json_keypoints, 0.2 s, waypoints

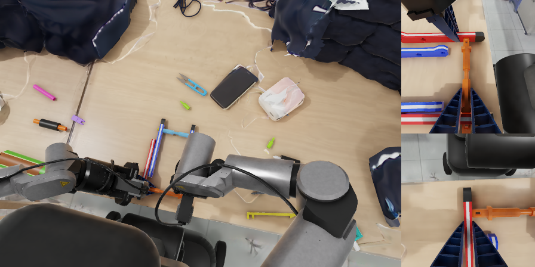R 205 -88 18, -20 -1 -98, -5 100 0, 12. L 177 35 17, 4 -72 -70, -100 -5 0, 13. Camera 189 -120 911, 21 6 -98, 26 -97 0
{"right": {"points": [229.4, -86.6, 135.8, 206.0, -103.5, 18.2, 204.5, -71.6, 18.3]}, "left": {"points": [172.2, 120.5, 100.2, 160.2, 33.8, 16.5, 193.1, 35.3, 16.7]}}

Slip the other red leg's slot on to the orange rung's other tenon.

{"right": {"points": [230.0, -82.1, 136.8, 206.3, -92.5, 19.2, 205.4, -72.6, 19.3]}, "left": {"points": [172.0, 120.7, 100.0, 166.5, 34.2, 16.4, 186.5, 35.1, 16.5]}}
